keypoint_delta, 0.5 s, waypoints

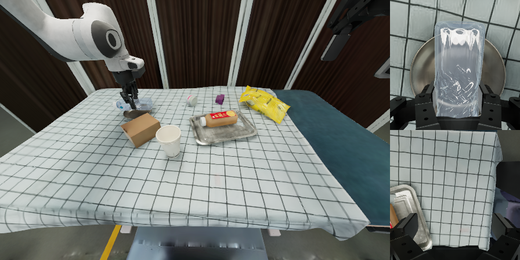R 241 56 209, 0 100 -2, -3 -2 -100, 85. L -293 300 524, 0 100 -1, 7 -1 -100, 44. Camera 357, -1 67 74, 100 2 0

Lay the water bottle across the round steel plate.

L502514497497500539503500460
